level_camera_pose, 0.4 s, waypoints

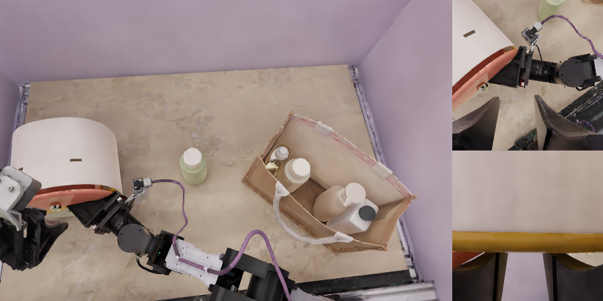R -313 715 118, -78 1 63, 3 100 1, 41. L -266 506 62, 37 67 64, 87 -2 -49, 40. Camera 852, 5 93 35, 100 -5 0
R422679280422501563503600501041 L433627266537567564587498451040

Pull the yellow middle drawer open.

R422679278435500576498600499040
